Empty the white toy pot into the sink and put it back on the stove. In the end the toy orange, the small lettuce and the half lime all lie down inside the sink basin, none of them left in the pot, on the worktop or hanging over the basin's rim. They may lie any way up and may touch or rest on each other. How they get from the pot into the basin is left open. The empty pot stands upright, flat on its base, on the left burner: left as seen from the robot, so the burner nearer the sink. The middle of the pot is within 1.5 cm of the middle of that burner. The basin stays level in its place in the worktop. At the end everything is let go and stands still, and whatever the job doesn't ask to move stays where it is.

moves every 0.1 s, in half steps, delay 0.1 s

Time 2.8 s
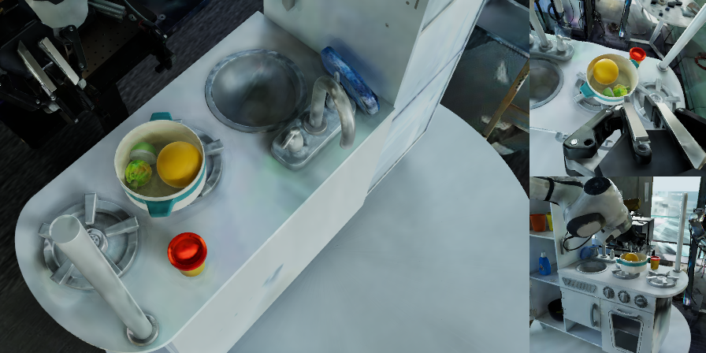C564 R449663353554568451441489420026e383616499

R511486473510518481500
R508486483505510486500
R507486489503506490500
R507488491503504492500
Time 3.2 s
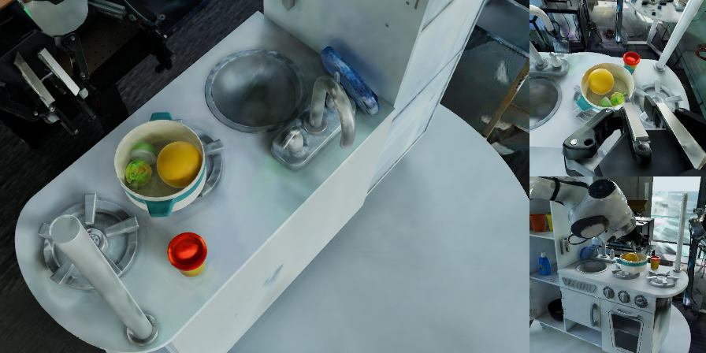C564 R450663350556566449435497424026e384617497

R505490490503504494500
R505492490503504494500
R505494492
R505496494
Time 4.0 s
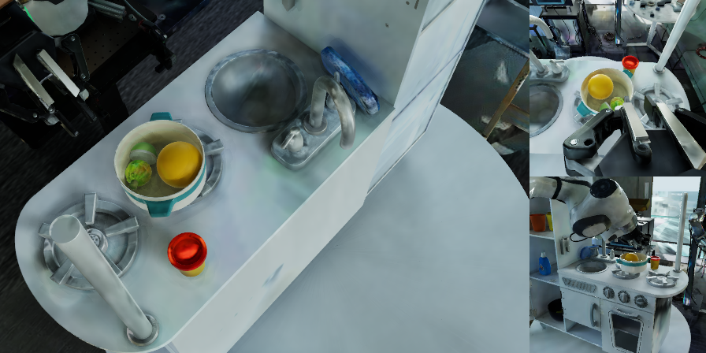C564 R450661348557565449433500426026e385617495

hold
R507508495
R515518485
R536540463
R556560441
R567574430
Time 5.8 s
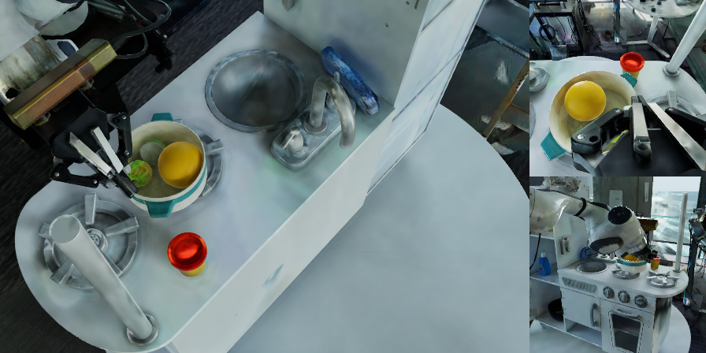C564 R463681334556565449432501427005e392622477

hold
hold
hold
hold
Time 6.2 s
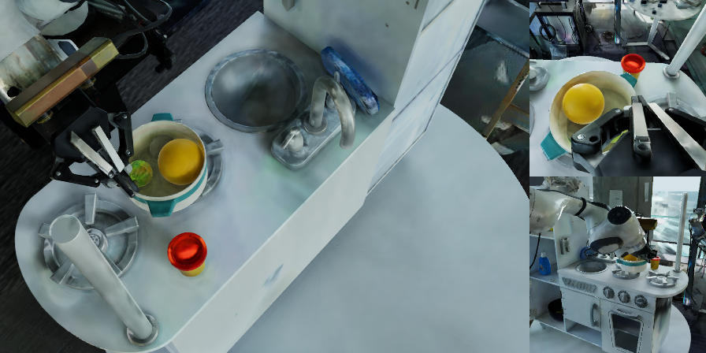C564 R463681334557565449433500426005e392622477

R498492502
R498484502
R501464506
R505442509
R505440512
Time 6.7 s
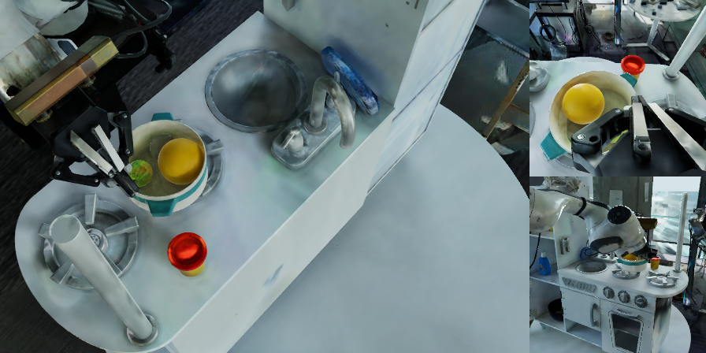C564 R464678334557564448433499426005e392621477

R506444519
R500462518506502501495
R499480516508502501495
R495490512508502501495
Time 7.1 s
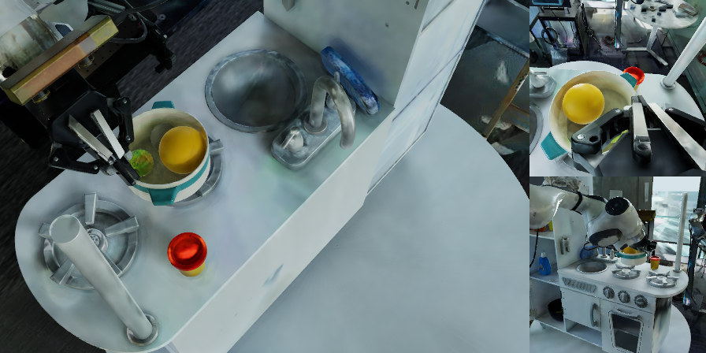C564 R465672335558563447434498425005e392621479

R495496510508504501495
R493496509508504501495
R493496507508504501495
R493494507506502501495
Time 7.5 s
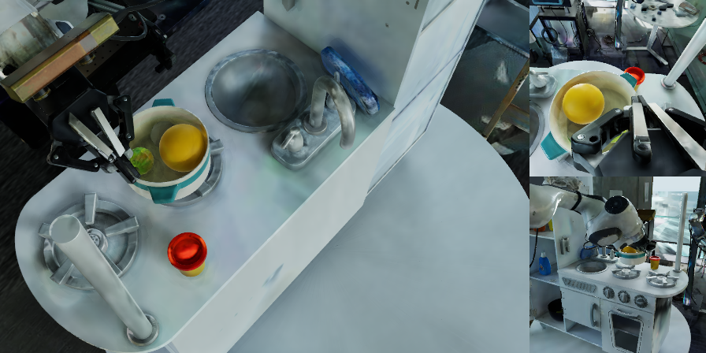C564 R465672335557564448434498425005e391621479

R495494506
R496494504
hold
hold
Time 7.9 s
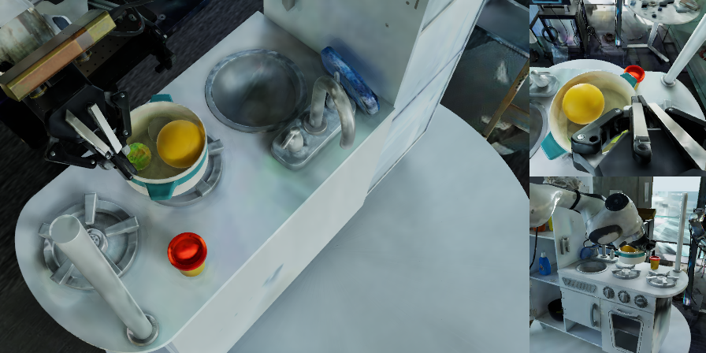C564 R464671336557565449433500426005e391621480

hold
R502504500
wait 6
R508502505498496502495
R515500509496492504495
R536496525487480507495
R552492541479468512495
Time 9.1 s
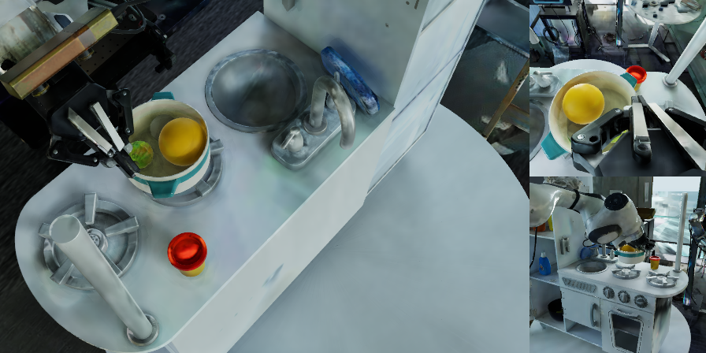C564 R466671337557565450435499424005e391620480

R573486557469456513495
R588480568465448515495
R594476575459444514495
R595474577455442514495
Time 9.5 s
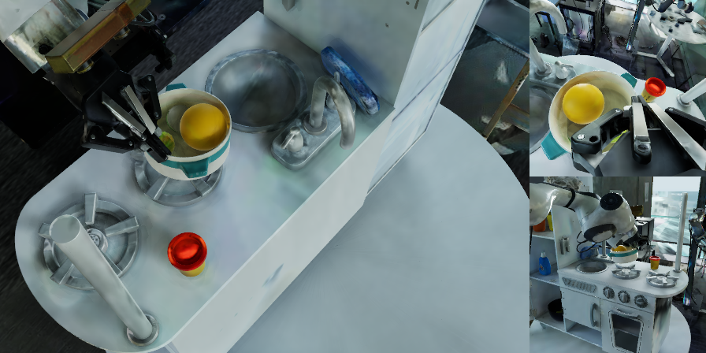C564 R479669345563563454455482413005e393620481

R590476574453442512495
R584478570451444510495
R576482565449446509495
R569484561449448507495
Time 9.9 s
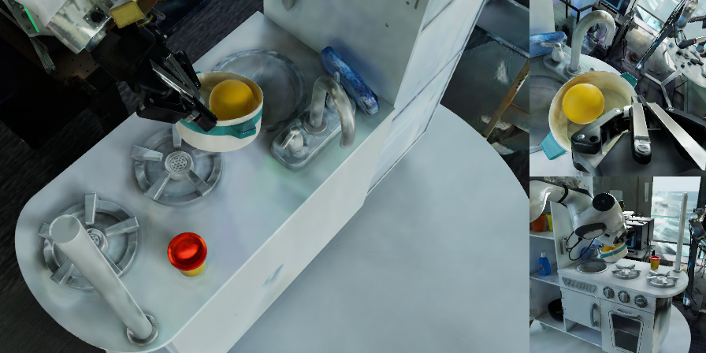C564 R493667355572557461483460410005e394620483

R559484558445450507495
R551486557441452507495
R541488556437454504495
R533490557433458504495
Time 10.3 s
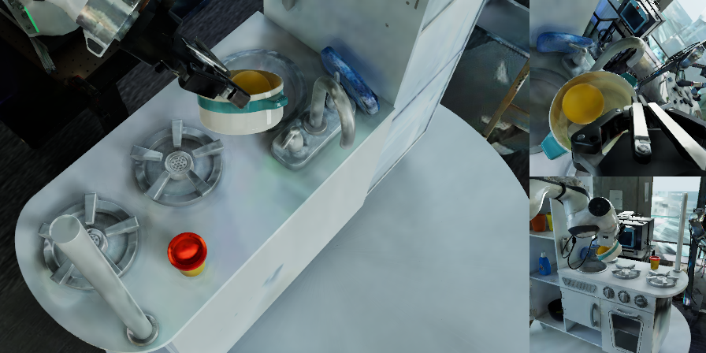C564 R503665363580550467507438422005e395620484

R525494558430462502495
R519498560428466499495
R510502563426470497495
R504504563426474497495
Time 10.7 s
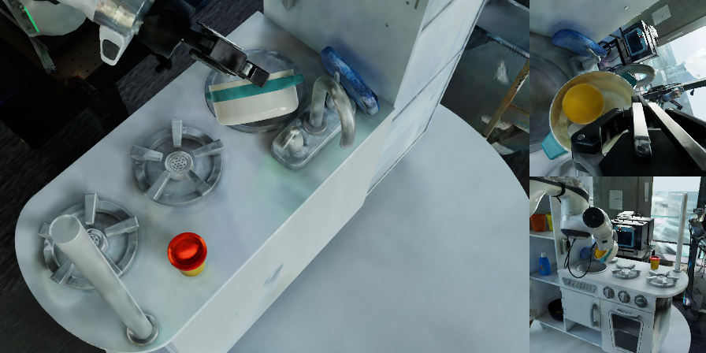C564 R508665370586540469518418445005e394619487

R500508564426478497495
R500510568426478497495
R497512572426478499495
R495512574426478499495
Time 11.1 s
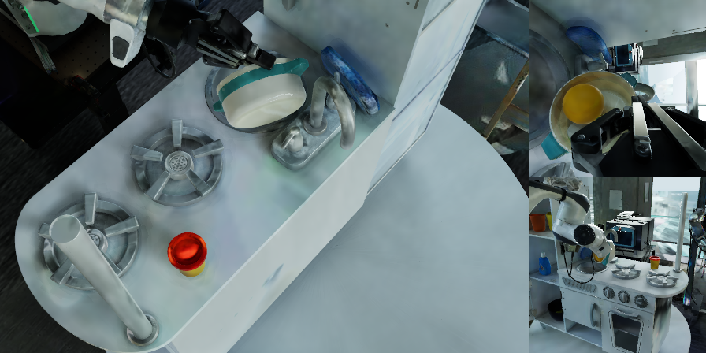C564 R510667378591527469520404479005e393618490

R492510570430480500495
R490506567434482502495
R486504563438482502495
R485502559440482503495
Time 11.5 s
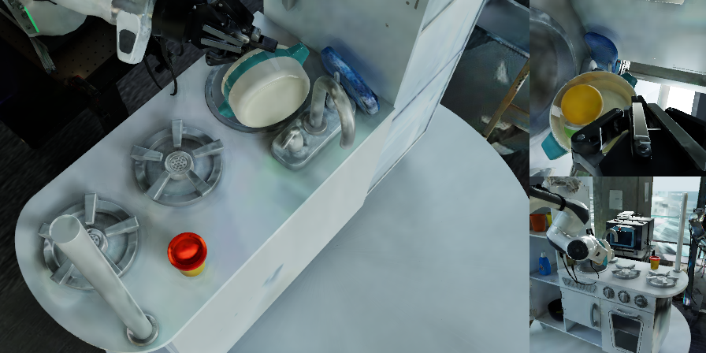C564 R511670387595517472521403512005e391617494

R481502554442480501495
R476504548442480501495
R472508542442482499495
R468510539442482499495
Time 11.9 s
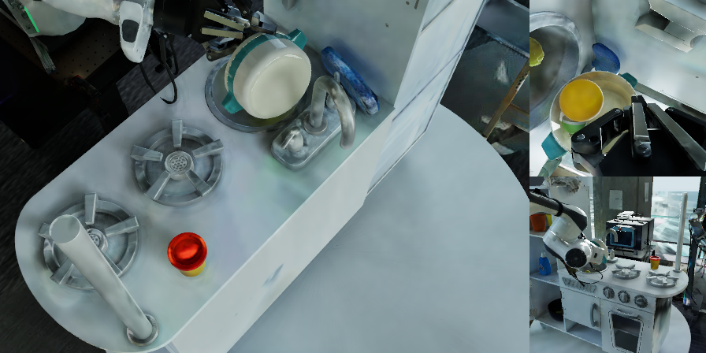C564 R511671395597512480519410539005e389617497

R469512535446482497495
R471512531450484497495
R474508522458488498495
R478506516468492499495
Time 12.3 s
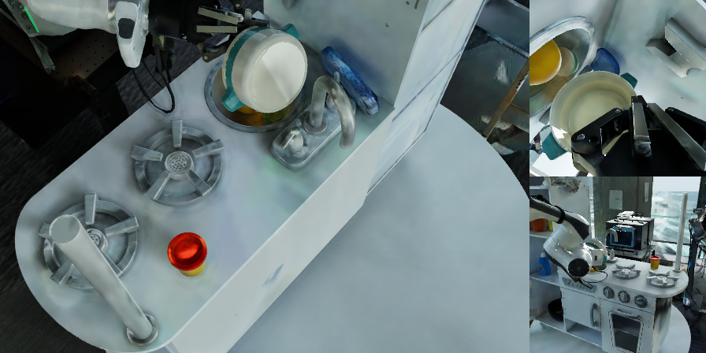C564 R508674400599507487513421560005e388617497

R483500510476496500495
R485498507482498500495
R486496505486498501495
R486496505488500501495
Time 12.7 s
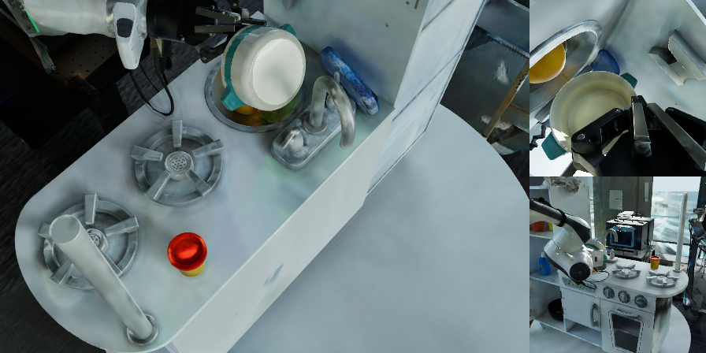C564 R508675402599505490511426566005e388617497

R486496503490500501495
R486496503490500501495
R488496503492500501495
R492498503
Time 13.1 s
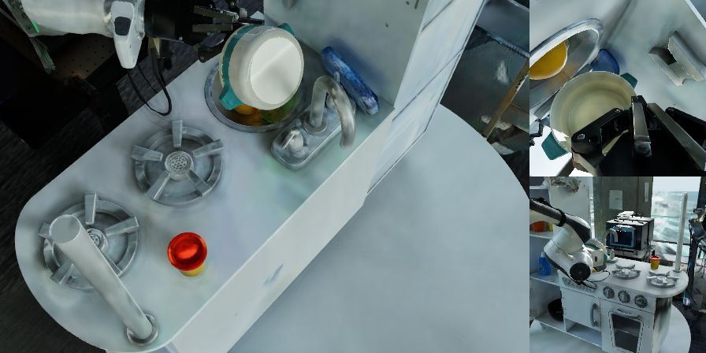C564 R506674401599505489511428569005e387617498

R498500504
R502500504
R504502502
R504502500
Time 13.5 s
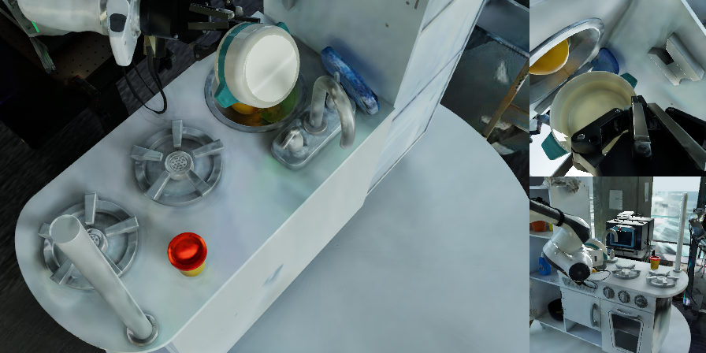C564 R505674402599505489511429570005e387617499

hold
R502502496
R500502496
R502500496
R502500496
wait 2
R505496492508504501495
R507490489516508499495
R515478471538516499495
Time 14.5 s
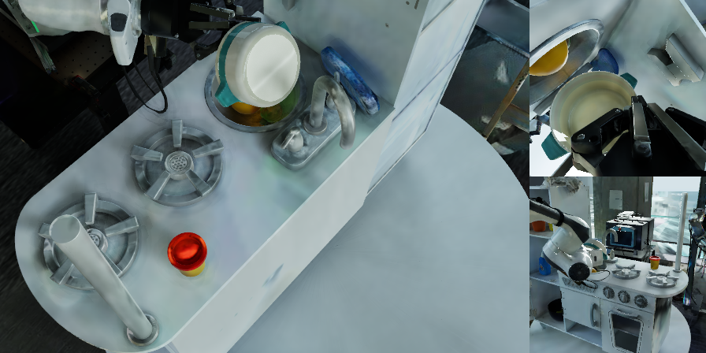C564 R506674402599506489512428569005e387617499

R520462456556526499495
R524450436575536497495
R527444424589540494495
R522448416597542493495
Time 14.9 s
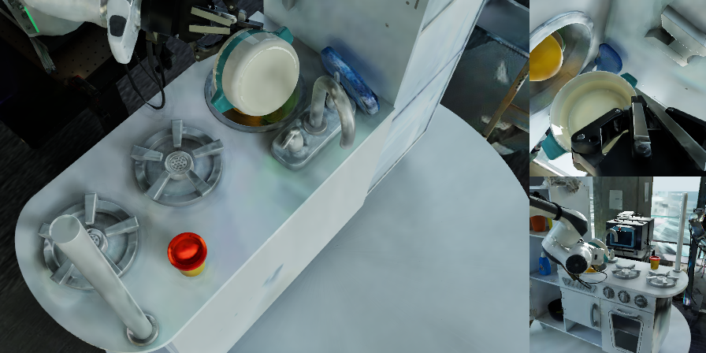C564 R507670395597512478520411542005e387617499

R518456409599540493495
R515470405597536497495
R513480405595534499495
R509486406590534502495
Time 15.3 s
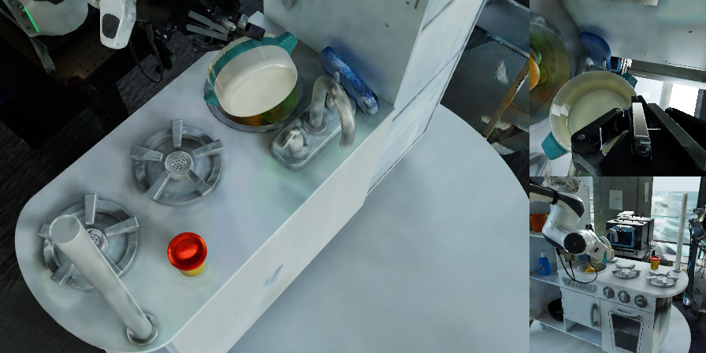C564 R506664386593522470523403500005e389617498

R508490412584534502495
R507494428562528502495
R499496428562532500495
R491498425568536498495
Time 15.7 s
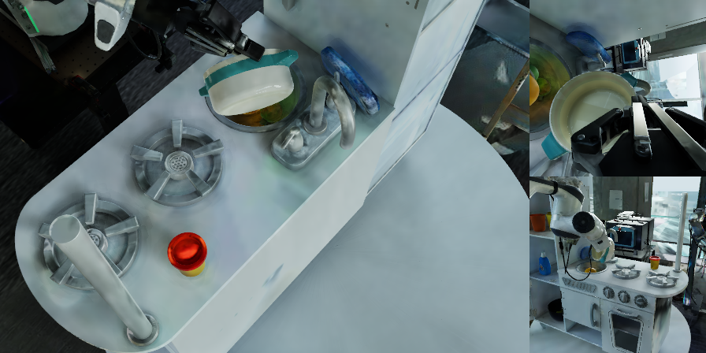C564 R506662376588536468523411462005e391618493

R475502419577546495495
R464504414581554491495
R442512414579560487495
R423520415576566483495
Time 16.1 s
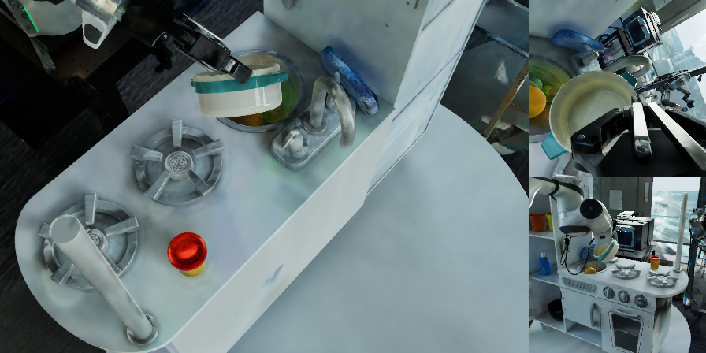C564 R501662367580548465511430430005e392618489

R403526415572568480495
R389530416568570480495
R385536421564572478495
R384542427564572478495
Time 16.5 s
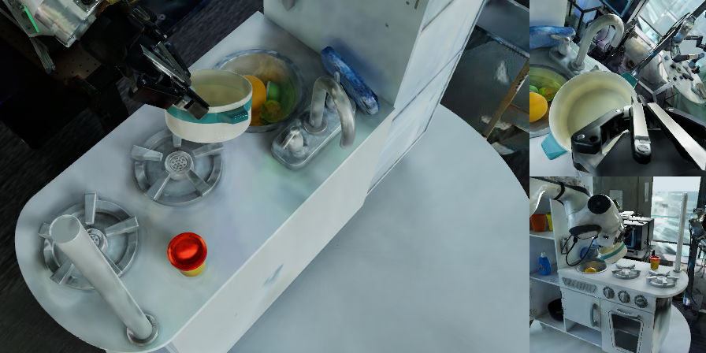C564 R485665354571555457480458412005e391619487

R403552441560570477495
R422558451556568479495
R451562465544556480495
R474562474534548483495
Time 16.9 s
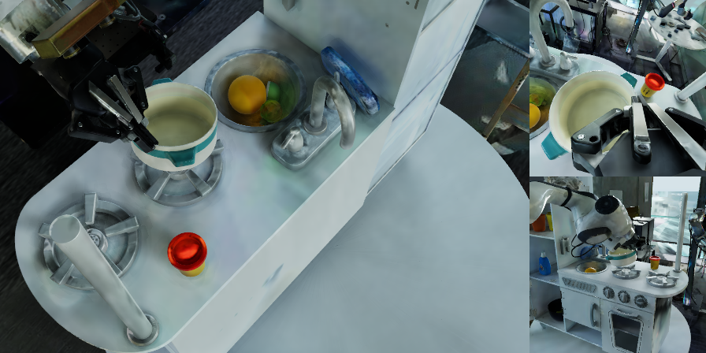C564 R470671345562562452448486416005e390619485

R490554483523534488495
R497546488515524491495
R503532492509514493495
R507522495505510494495
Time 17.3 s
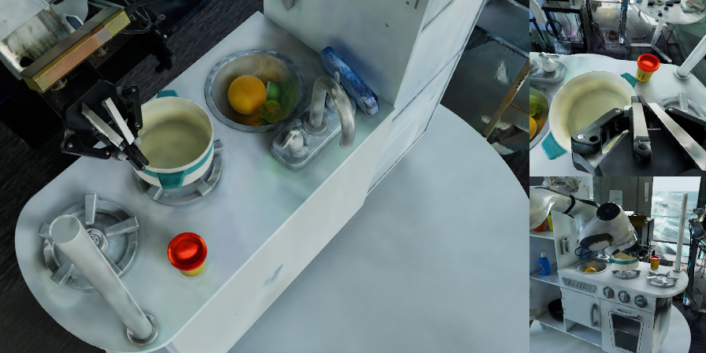C564 R466679343557565450436497423005e391619483

R508512497505508494495
R510508499505508494495
R510508499503508494495
R510508499503506494495
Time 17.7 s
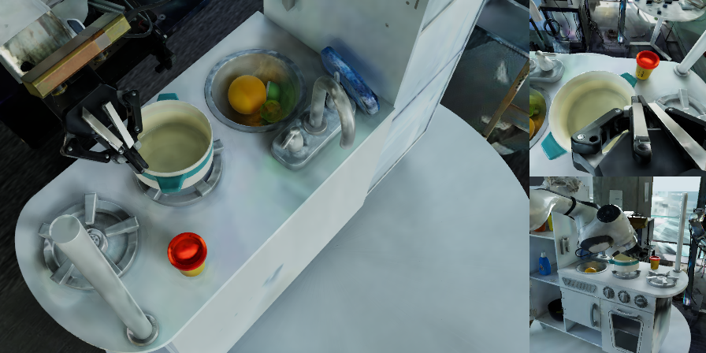C564 R466680343557565450435498424005e391620483

R510508499502506496495
R510508499502506496495
R506506499
R502504498
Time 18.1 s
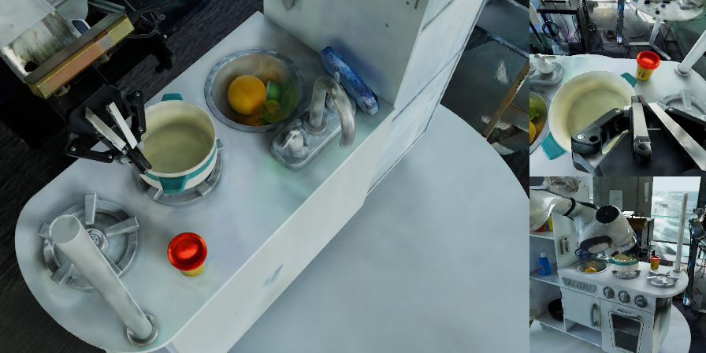C564 R467680343556565449433499426005e391620483

hold
R496502498
hold
hold
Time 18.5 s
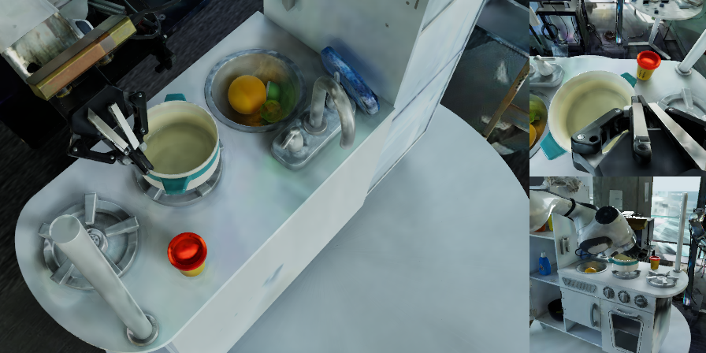C564 R467681343556565448433500426005e391620482

hold
hold
hold
R500500500500498500514
R500500500500498500511
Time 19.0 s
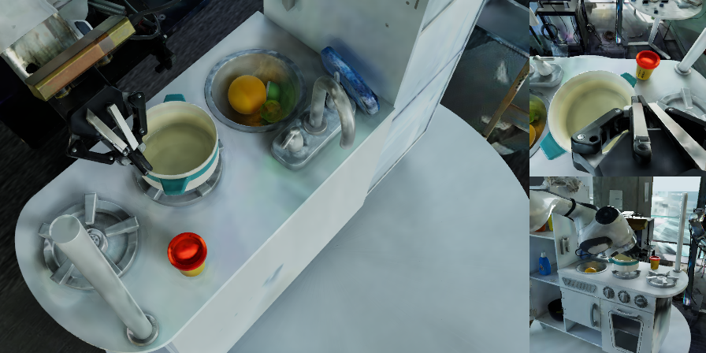C564 R467681343556565448432500426005e391620482

R500496500500498500510
R502492502
R502484502
R502476504
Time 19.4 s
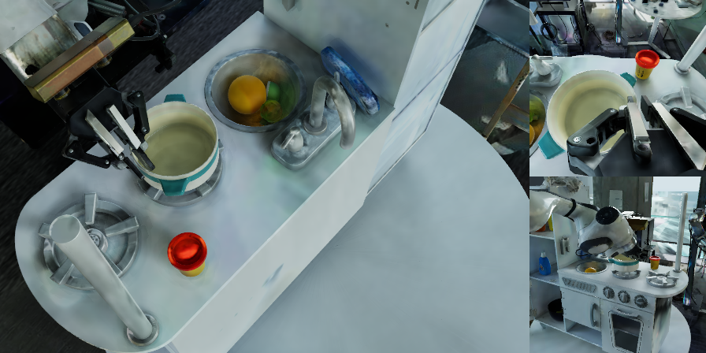C564 R467681342556565448432500426016e391620482

R493454513500498500512
R486434523500498500512
R468414547500498500535
R452400568502498500526
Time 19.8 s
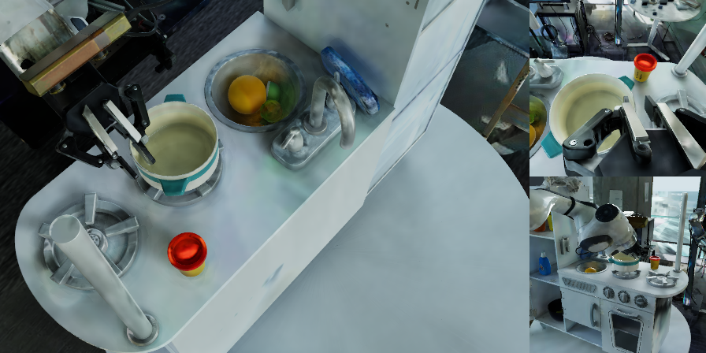C564 R466676343557564448432499426028e390619485

R440400585504498500540
R429408598504500502540
R436432589504500504540
R447454577506500505534
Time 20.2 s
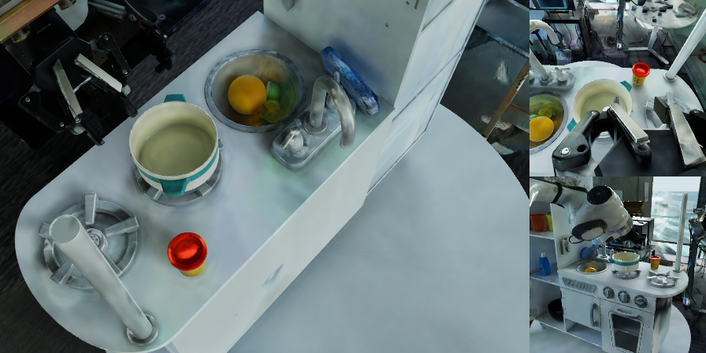C564 R459661351558562448433500425062e385617495

R465480555506502505525
R477498536506502505517
R484508523506502505508
R486510517503502506500
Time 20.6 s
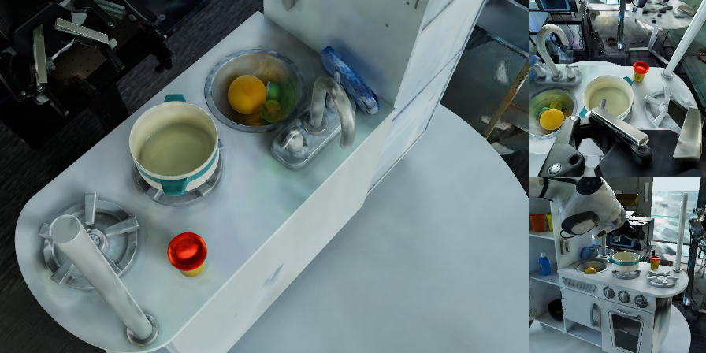C564 R456657356558562448433500425088e382616502

R489506515504502504500
R489500515
R491498513
R493496513
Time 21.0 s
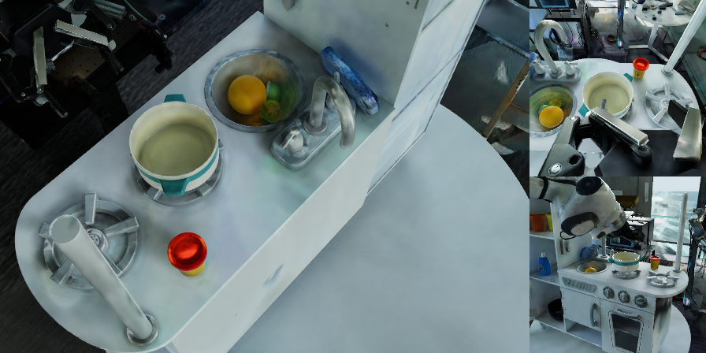C564 R455659357557564448433500426088e382616502

R497498510
R501500506
hold
R502502498
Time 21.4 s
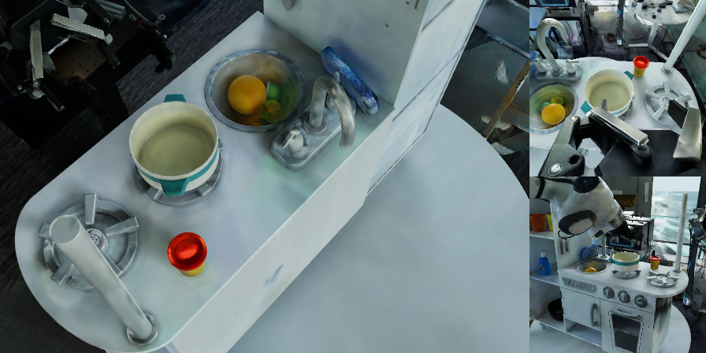C564 R454658359557564449433500426088e382616504

R502502496
R500500496
R500500496
R500500496
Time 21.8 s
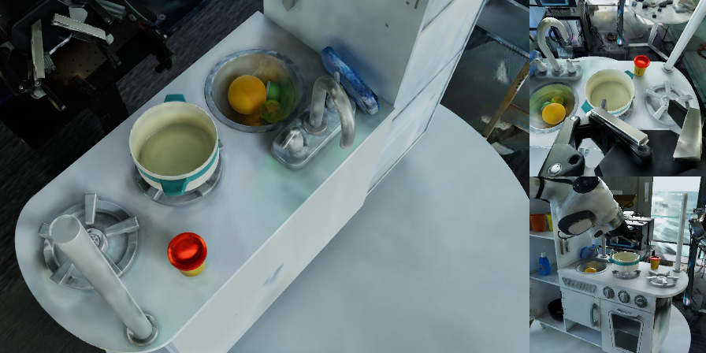C564 R454658359557564449433500426088e382616504

R502500496
R502500496
R502500496
R502500496
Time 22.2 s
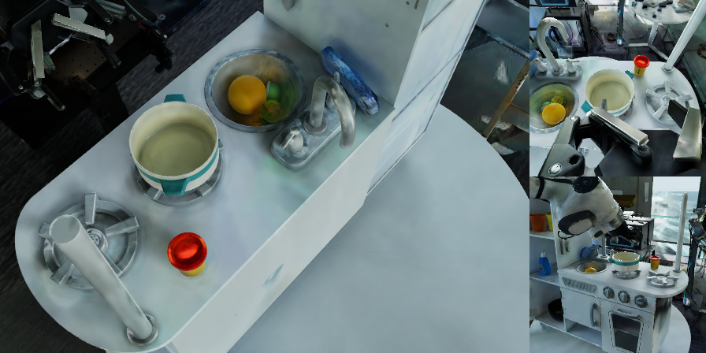C564 R454658359557564449433500426088e382616504

R502500496
R502500496
R502500496
R502500496
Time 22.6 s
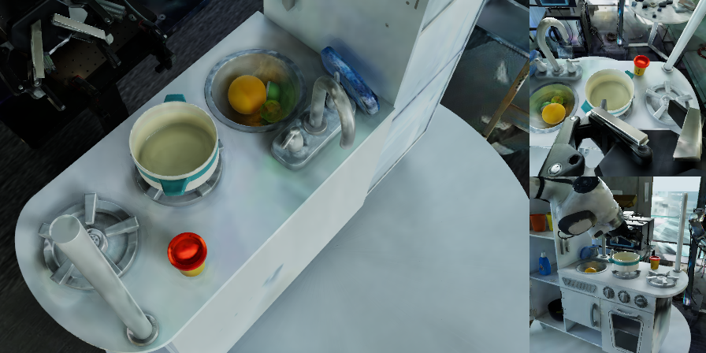C564 R454658359557564449433500426088e382616504

R502500496
R502498496
R502498496
R502496496
R502496496
done
